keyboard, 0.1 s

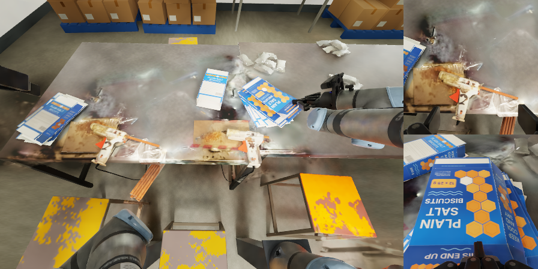R 445 533 498, -47 67 58, 78 0 63, 0. L -373 226 233, -3 87 50, 100 2 3, 87. Camera 655, 1 86 51, 100 -1 0

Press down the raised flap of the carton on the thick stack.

R> w1 L> x1
